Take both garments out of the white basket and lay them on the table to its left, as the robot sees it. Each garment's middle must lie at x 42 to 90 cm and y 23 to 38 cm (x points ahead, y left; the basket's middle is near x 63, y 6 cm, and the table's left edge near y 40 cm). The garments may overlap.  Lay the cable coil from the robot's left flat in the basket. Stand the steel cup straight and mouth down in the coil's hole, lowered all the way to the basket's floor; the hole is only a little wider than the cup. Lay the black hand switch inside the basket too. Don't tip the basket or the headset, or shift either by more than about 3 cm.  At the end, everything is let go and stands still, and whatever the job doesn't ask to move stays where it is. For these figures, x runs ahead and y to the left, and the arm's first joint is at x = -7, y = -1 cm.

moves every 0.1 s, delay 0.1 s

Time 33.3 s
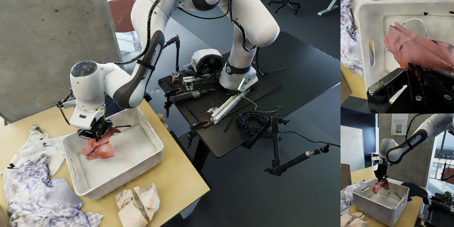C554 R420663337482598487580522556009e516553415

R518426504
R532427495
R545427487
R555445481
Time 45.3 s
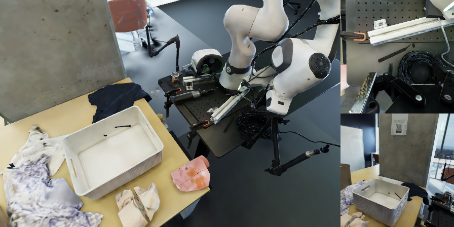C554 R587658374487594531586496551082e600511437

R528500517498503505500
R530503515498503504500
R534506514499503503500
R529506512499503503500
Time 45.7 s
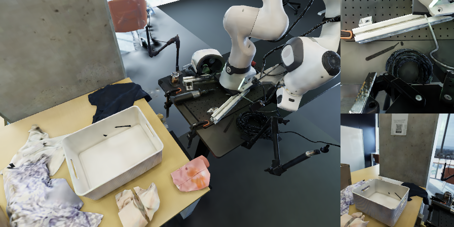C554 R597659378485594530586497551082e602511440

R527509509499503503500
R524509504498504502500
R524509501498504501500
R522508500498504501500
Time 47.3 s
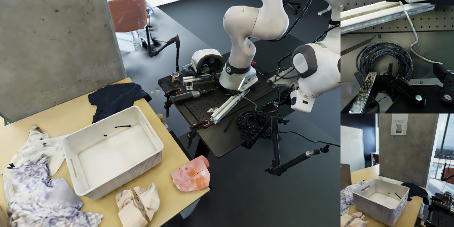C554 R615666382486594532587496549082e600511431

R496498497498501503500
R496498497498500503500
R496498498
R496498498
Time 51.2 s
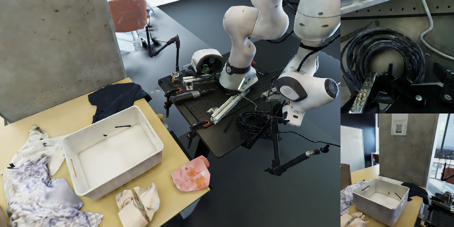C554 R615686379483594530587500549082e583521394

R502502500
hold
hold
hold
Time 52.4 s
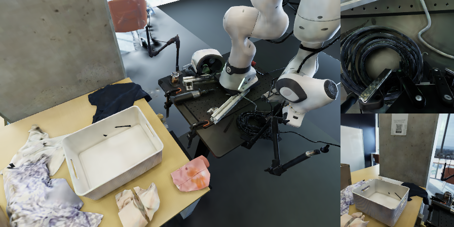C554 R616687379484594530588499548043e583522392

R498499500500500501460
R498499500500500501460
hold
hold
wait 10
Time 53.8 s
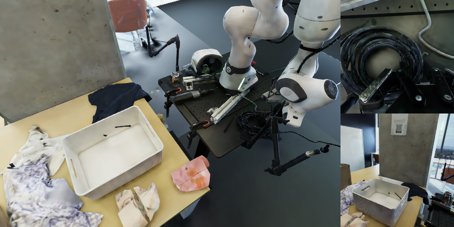C554 R616687379484594530588500548043e583522393

hold
R502500499
R502500500
R502500500
R502481500
R501461501
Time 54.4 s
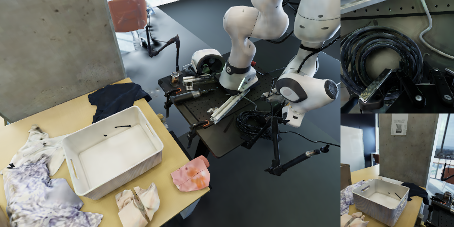C554 R615686379483594530588501548043e584521395

R492441505
R477430509498497501490
R454428512497496503490e587478668
R454445509495496504490e574490641
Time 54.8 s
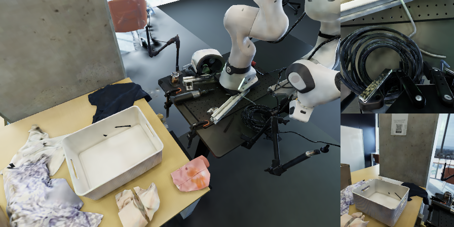C554 R618673381488593536589494545043e590514411

R446442500492496504490e562505642
R445450486490501503490
R445460485492506502490
R448472487495510500490
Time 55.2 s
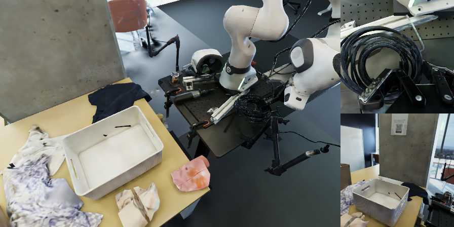C554 R604659383484593533590500544043e605512442

R463484493498509498490
R465492492500510496490
R463496490501510496490
R457498487501511496490
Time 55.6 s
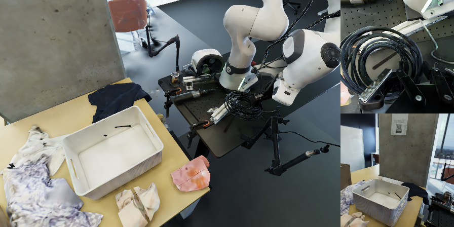C554 R592654380486594531594503534043e609514450

R463499488501509497490
R464500485501509497490
R464500481501510496490
R459501478500511496490
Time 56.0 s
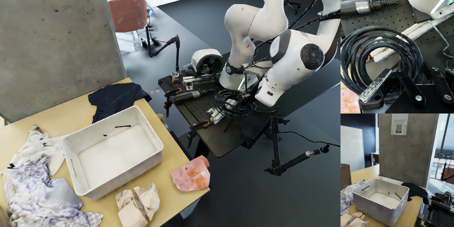C554 R580652378489594533597503522043e609513445

R466502479500509496490
R465504479500510496490
R464504478500511496490
R458504477500513497490
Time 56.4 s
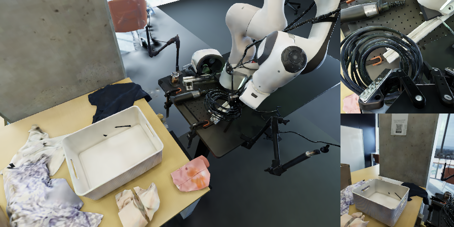C554 R568651375493594534599503512043e605512438

R465505479499511497490
R464506479499512497490
R462507479499513497490
R456507478499514497490
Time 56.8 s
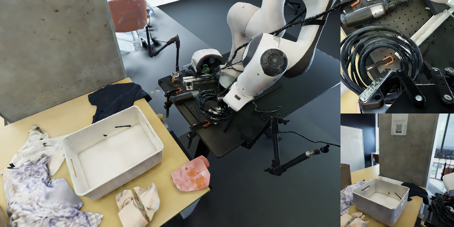C554 R557651372497594535600503500043e598511430

R463507480499511497490
R462508480499512496490
R460509480499512497490
R455508479499514497490
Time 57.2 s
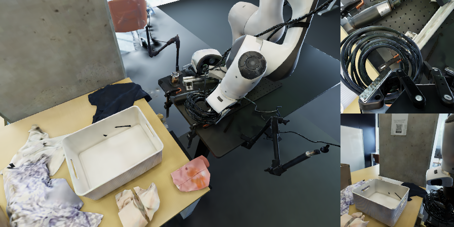C554 R546651368501594534599503489043e589510425

R462508482500512497490
R460509483500512496490
R459509484501513496490
R454509484501514497490
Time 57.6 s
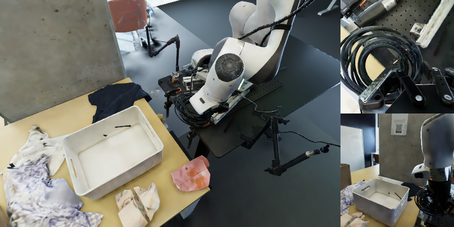C554 R535651364505595532597503477043e578511421

R461509487501512497490
R459510487501512496490
R458510487501513496490
R453510486501514497490
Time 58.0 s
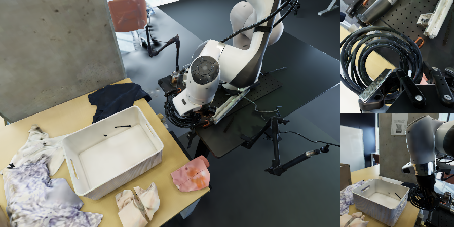C554 R523652361509595531594502465043e568513418

R460510488501511497490
R458511488501512497490
R457512488501513497490
R452511488501514497490
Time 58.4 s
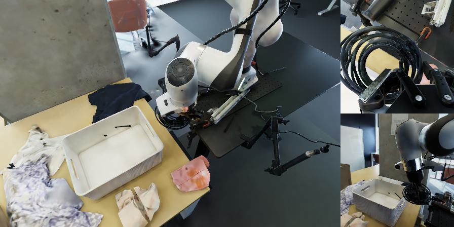C554 R512652358513595529589502454043e559516416

R459512490501511497490
R457513490501512497490
R455514490501513497490
R451514489501514497490
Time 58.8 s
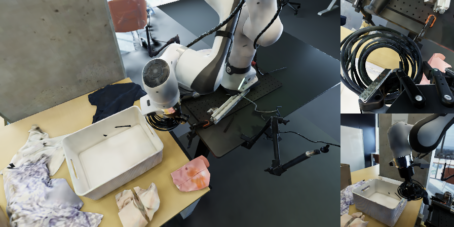C554 R500652355516595527583502444043e551520414

R458513491501512497490
R457515491501512496490
R456515490501513496490
R451515489501514496490
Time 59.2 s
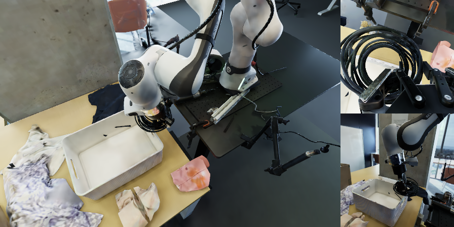C554 R488652352519595525576502434043e544525412

R459516491501512496490
R458517490501513496490
R457518489501514496490
R453518488500515496490
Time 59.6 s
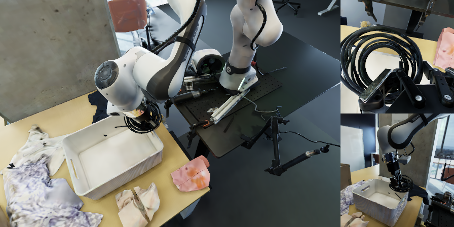C554 R476652350522595523567502426043e536532409

R461518489500513496490
R462525488500514496490
R462531487500515496490
R459536486500517496490
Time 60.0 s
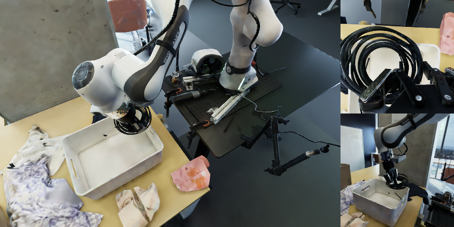C554 R464653347524595520558503418043e529539407

R468533489500514495490
R473542491500509495490
R477549491500505495490
R477557491500503496490
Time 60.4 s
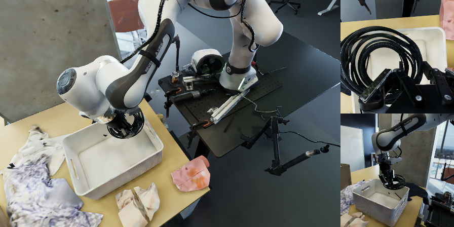C554 R455659345527595517549502413043e523549404

R482551493500503496490
R487555496500502497490
R490558499500501497490
R492562500
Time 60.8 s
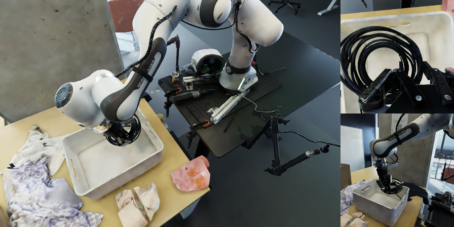C554 R451669342528595516547501412043e519560401

R492555501
R493558501
R494561503
R496564504
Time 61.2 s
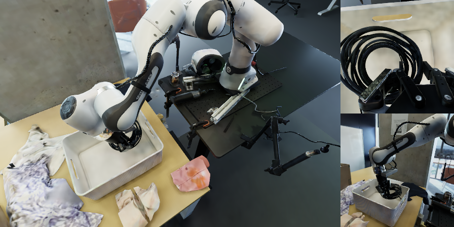C554 R450681341530594516546501411043e517569398

R496558505
R497555505
R496550506
R496546506
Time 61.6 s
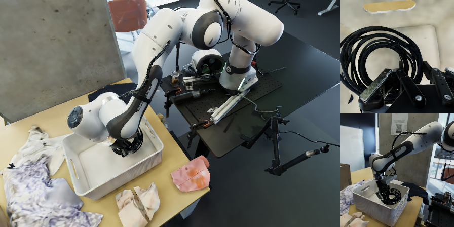C554 R451692341530594516546500411043e515576397

R496542506
R497539507
R497536507
R497534507
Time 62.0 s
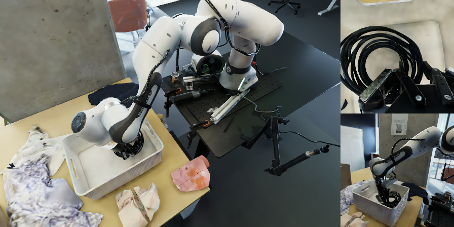C554 R451698341530594516545500411043e515581396

R498532507
R498532508
R498532508
R498530508
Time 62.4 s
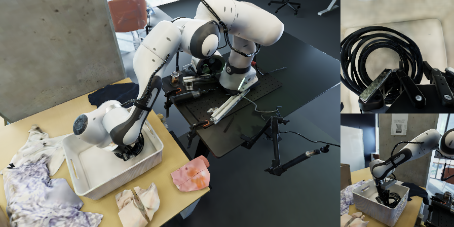C554 R451701341530594516545500411043e515583396

R498527508
R498525508
R498523509
R498522509
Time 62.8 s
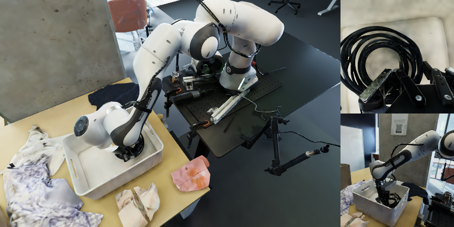C554 R450703341530594516545500411043e515585396

R499522509
R499520507
R500515504
R500507501
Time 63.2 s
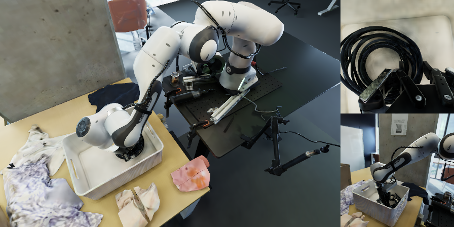C554 R450708343530594516547501412043e515588396

hold
R500496498
R500495498
R502496500
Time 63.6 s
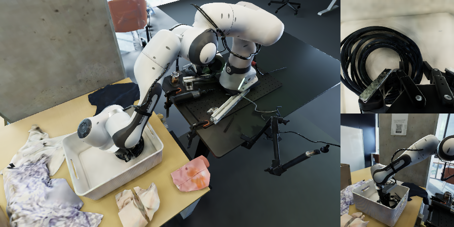C554 R450709343529594516547500412043e515590395

R503498501
R503498502
R503498502
R503498502
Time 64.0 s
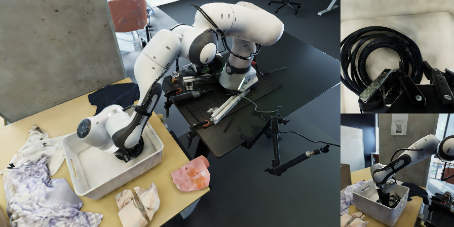C554 R449709342529594516547500412043e515590395

R503498502
R503498502
R503498502
R503498502
R502498502
R502498502
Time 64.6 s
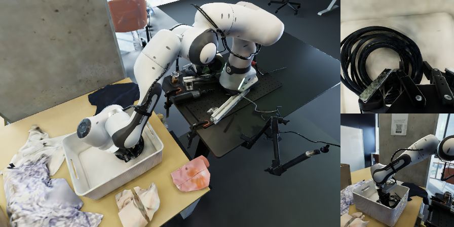C554 R450709342530594516547500412043e515590395

R501498501
hold
hold
hold
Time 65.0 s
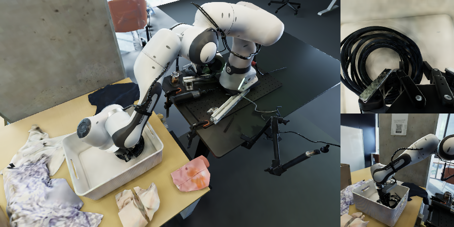C554 R450709343530594516547500412043e515589395

R500501501500501500521
R500501500500501500521
R500501500500501500521
R500501500500501500514
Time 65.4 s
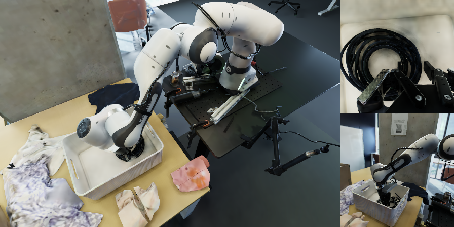C554 R450708343530594516547500412054e515589395

R500503500500501500506
R501504500
R501504500
R500503499
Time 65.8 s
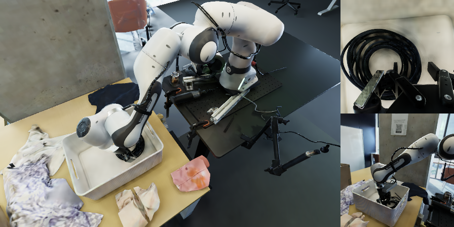C554 R450708343530594516547500412064e515588396

R499502499
R499502499
R499502499
R499502498
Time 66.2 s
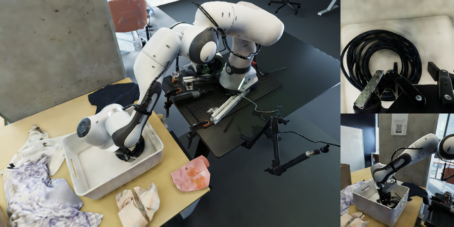C554 R450708343530594516546500411064e515588396

R499502498
R499502498
R499502498
R499502498
R499502498
R499502498
R498501498
R498501498
R498500498
R498500498
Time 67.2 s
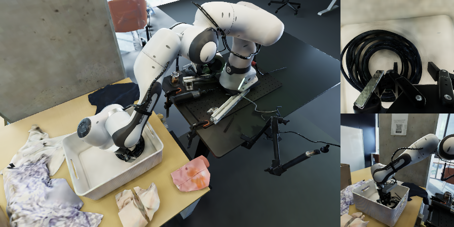C554 R450709343530594516546500411064e515588396

hold
hold
hold
hold
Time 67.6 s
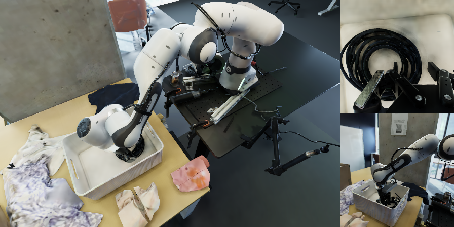C554 R450709343530594516546500411064e515589396

hold
hold
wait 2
R498477499
R494454497
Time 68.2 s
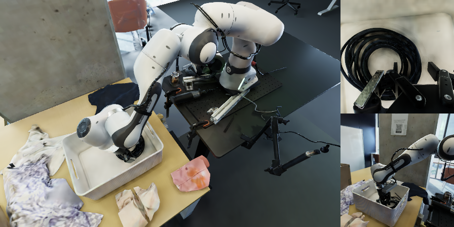C554 R450709342530594516546500411064e515588396

R495433498500501500500
R499417501501503501500
R507411508501505501500
R516411515501507501500
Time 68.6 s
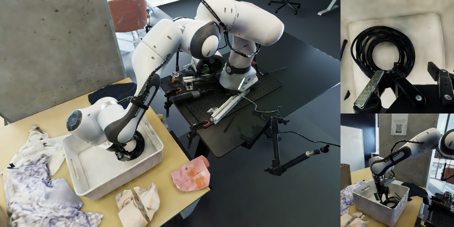C554 R445694339527595513545500410064e515581396

R528420532501508502500
R529445534501507500500
R535452544501507501500
R537468549501507502500
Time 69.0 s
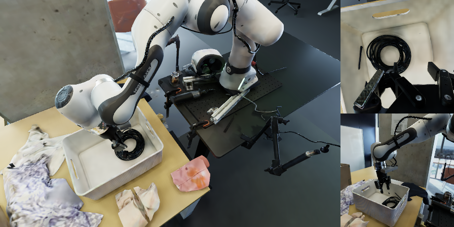C554 R446672342525596511539501408064e519561400

R539477554500507503500
R541481557500507503500
R535486546500505502500
R535488547500505502505
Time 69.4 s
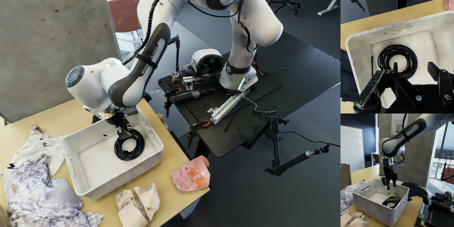C554 R452666353524597509533501406064e524546407

R535490548500505503505
R536492552500505504500
R531492543500504503500
R532491545500505503500
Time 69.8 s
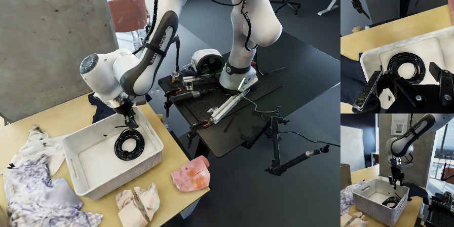C554 R458666363522597508529502404069e529537413

R532490546499505503500
R534490550499505504500
R529491542499504503500
R530490543499503503500
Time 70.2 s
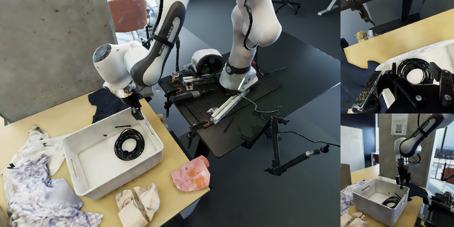C554 R464665374521598507523502403069e534530417

R531490544499503504500
R533491549499503504500
R529492540499502503500
R530491542498502503505
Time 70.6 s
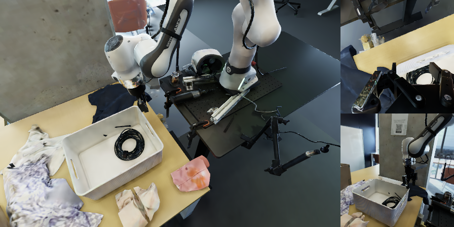C554 R469664384518598506518503402069e540525421

R531491543498502504505
R533491548498502504500
R529491540498501503500
R530491541498501503500
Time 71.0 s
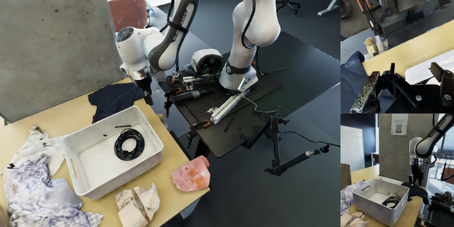C554 R474664395516599505514503401074e546520425

R531491542498501504500
R533491546498502504500
R529492538498501504500
R530491539498501504500
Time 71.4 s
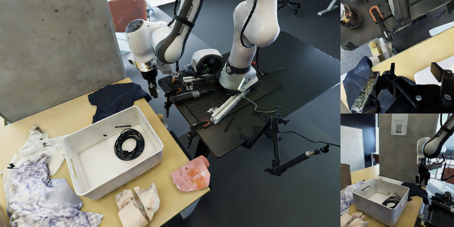C554 R479663406514599504510502401074e552517428

R530491540498501504500
R533492545498502504500
R528492536499501504500
R529492537499501504506
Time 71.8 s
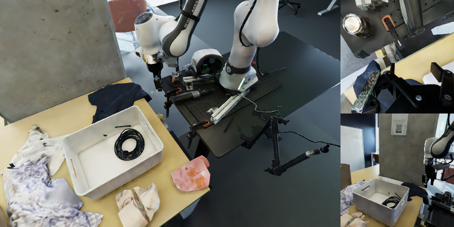C554 R485662416512599503506502400074e558514432

R530492538499501504506
R532492544498502504500
R528493536499501504500
R528493538499501504500
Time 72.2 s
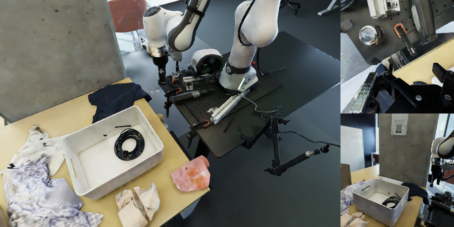C554 R490661426510599502501502400080e564512434

R529494538499501505500
R530495541499501505500
R527495535499500504500
R525497532499499503500
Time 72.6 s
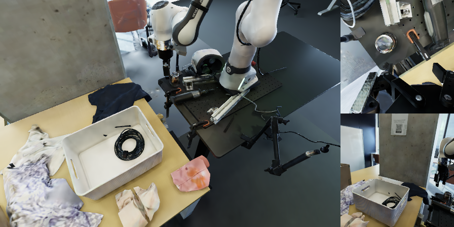C554 R495661437508600500497501400080e570511437

R521498527500497503500
R519500525500497503500
R517500523501496502500
R516500520501496502500
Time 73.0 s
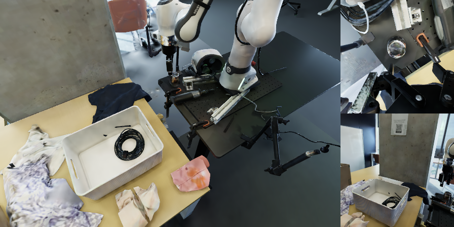C554 R498661444507600499495500400080e573510439

R514499517501496502500
R514499514500496502500
R514499514500496502500
R514499513501496502500
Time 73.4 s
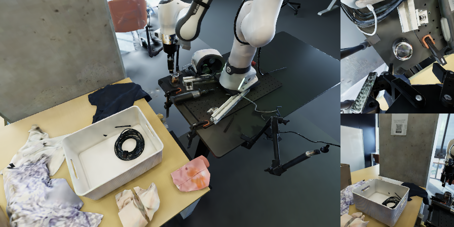C554 R500662448507600499495500400080e573510439

R513499513501496502500
R512499510501496502500
R512498508500496502500
R511498506500496502500
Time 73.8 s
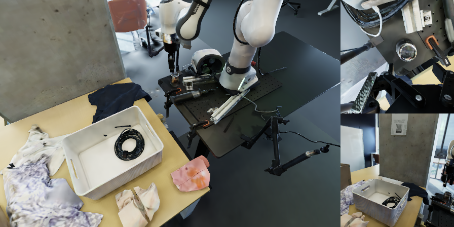C554 R500662451506600500495500400080e573510440

R511498505500496502500
R510498504500496502500
R510498503501496502500
R509497503501497501500
